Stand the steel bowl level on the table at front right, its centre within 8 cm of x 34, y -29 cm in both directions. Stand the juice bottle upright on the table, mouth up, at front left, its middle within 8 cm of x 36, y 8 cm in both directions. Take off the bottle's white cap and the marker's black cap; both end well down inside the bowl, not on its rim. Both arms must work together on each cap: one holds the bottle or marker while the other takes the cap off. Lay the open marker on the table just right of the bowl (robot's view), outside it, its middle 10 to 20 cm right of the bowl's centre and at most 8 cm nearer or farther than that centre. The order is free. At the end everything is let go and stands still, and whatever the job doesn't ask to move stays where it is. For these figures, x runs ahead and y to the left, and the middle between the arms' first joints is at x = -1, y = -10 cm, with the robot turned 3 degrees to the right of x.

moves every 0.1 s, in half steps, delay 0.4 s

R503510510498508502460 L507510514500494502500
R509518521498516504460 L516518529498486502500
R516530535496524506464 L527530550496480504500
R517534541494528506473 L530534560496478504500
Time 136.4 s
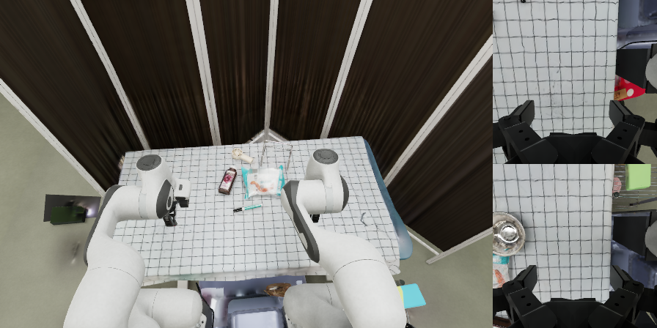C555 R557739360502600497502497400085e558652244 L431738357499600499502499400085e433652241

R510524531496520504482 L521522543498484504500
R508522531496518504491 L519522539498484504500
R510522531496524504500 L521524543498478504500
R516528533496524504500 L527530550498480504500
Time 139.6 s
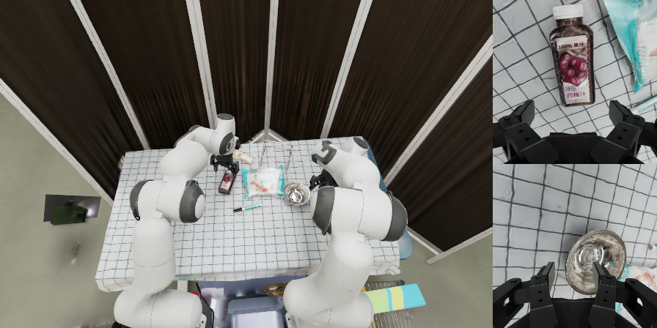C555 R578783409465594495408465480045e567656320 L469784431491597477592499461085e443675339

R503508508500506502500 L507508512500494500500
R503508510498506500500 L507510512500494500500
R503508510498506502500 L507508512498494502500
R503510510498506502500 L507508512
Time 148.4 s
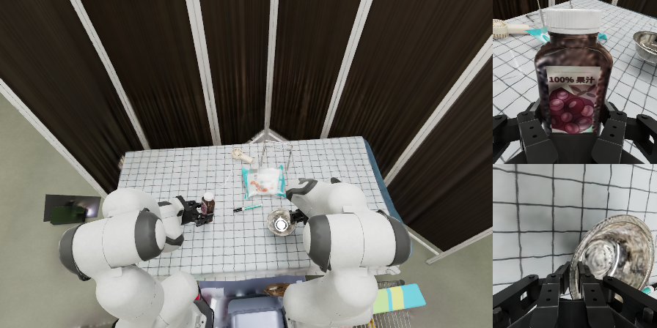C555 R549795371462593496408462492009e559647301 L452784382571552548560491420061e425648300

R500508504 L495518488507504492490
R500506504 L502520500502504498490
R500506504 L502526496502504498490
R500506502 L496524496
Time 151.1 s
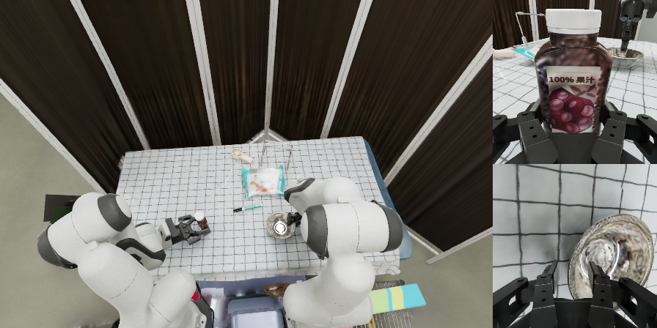C555 R550799372463593497407463491036e558649306 L448794371584526548550500413061e399661313

R412436494505472486509
R410434496503472486500
R406432496503472486500
R406434496503472486500
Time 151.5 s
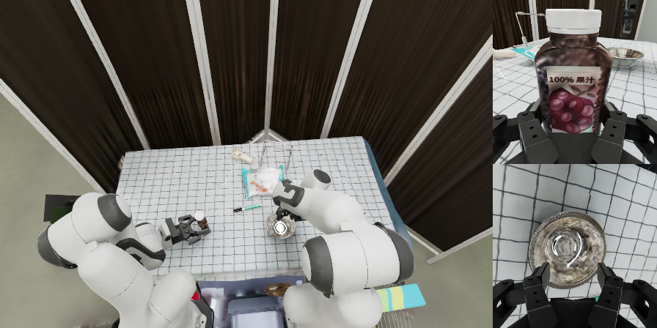C555 R539784372470595495408469477056e556645289 L448794371584526548550500413061e399661313

R422448497505478488500
R436464496503484490500
R444472496503486492500
R460478499500490494500
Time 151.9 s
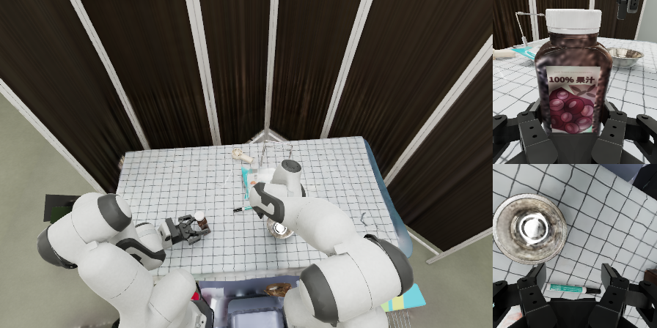C555 R517769371482598493414480453065e553644279 L448794371584526548550500413061e399661313

R454484501500492494500
R446492498502490494500
R428488499502488494500
R448488499502492496500
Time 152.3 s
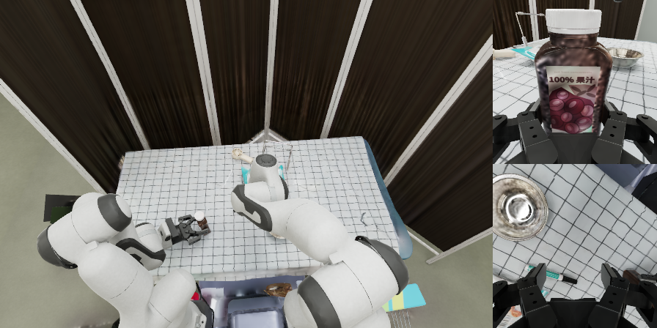C555 R503761371488599494419487442065e551644277 L448794371584526548550500413061e399661313

R456496501502494496500
R448500503502494496500
R424502497502492496500
R446498500502494496500
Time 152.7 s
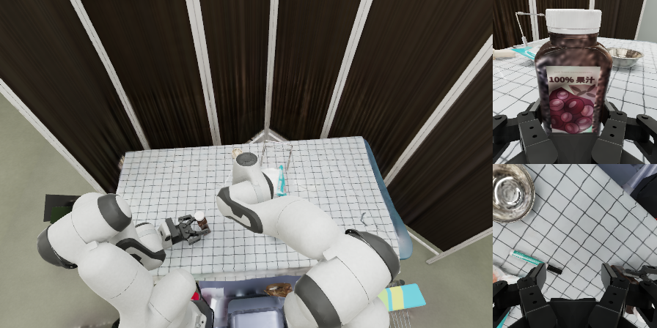C555 R491758370492600494424490436065e549644280 L448794371584526548550500413061e399661313

R458500503502494496500
R448500503502494496500
R424500497502492496500
R446500498502494496500
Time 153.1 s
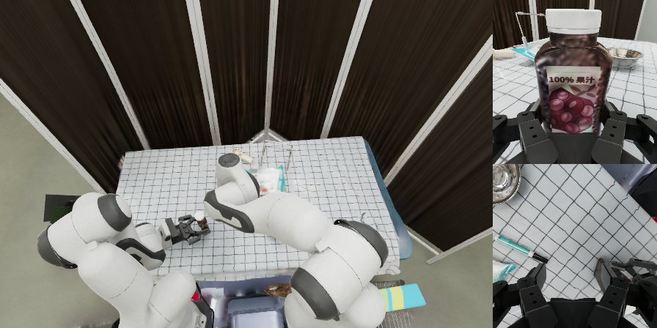C555 R479758370494600495427492432065e547645286 L448794371584526548550500413061e399661313

R456500503502496496500
R452498503502494496500
R438500498502494496500
R452500499502494496500
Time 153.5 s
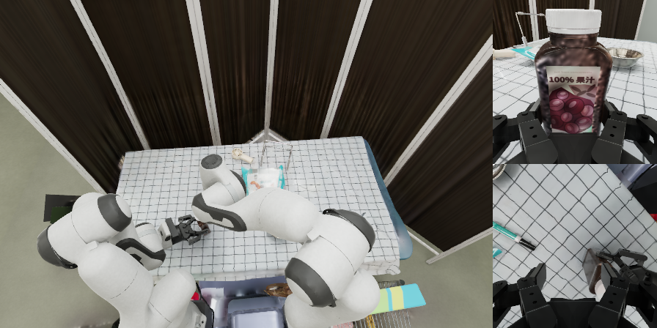C555 R467758370496600497431495428065e544646293 L448794371584526548550500413061e399661313

R480500503
R484498503
R480500499502498496500
R476500498
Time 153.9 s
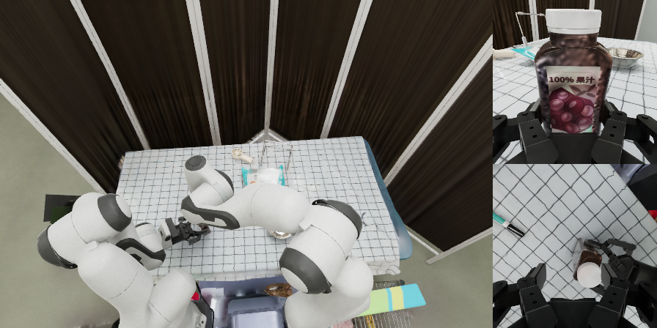C555 R456758370497600498434497425065e541648299 L448794371584526548550500413061e399661313

R480500499
R488498503500498498500
R490500503
R486502499
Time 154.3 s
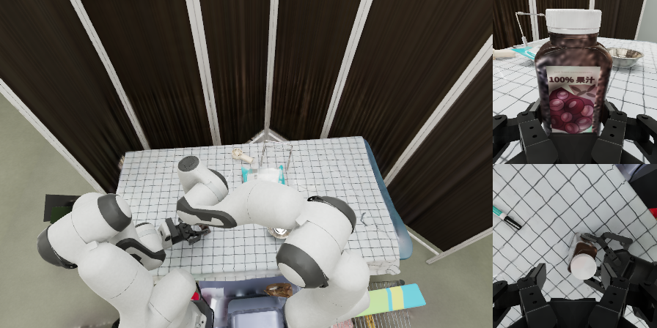C555 R451758370498600499436499423065e539649302 L448794371584526548550500413061e399661313

R486500499502498498500
R492498499
hold
hold
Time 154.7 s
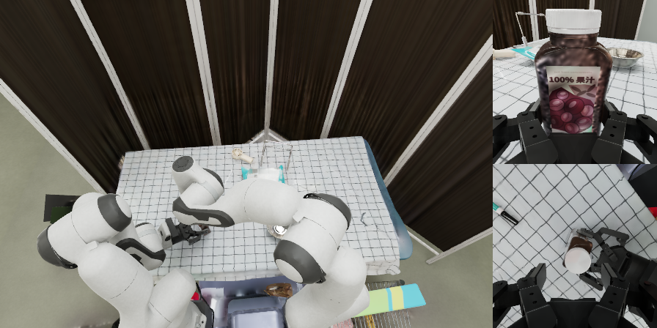C555 R448758370499600499437499422065e538650304 L448794371584526548550500413061e399661313

hold
hold
hold
hold
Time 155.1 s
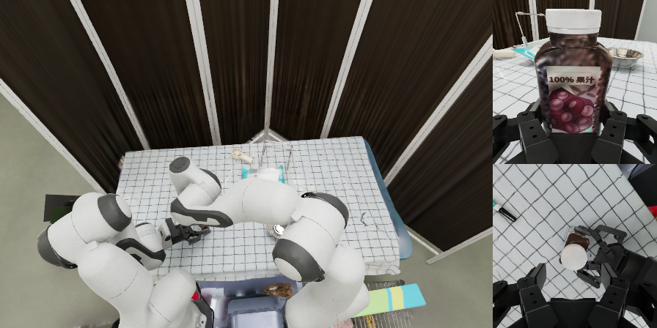C555 R446758370499600500438500422065e537651305 L448794371584526548550500413061e399661313

R498524500
R496542498
R496550498
R498526500
R500512502
R498514500
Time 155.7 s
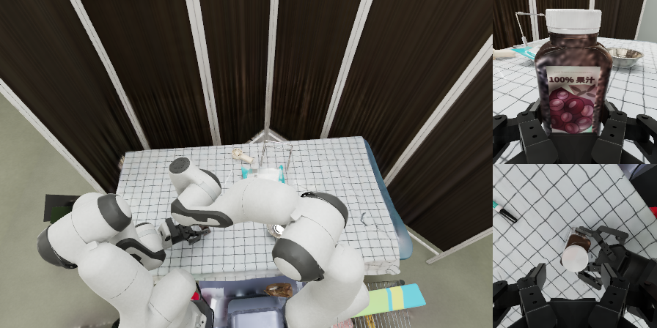C555 R447760370500600500438500422065e537651306 L448794371584526548550500413061e399661313

R500524500
R498522502
R500516502
R498514500
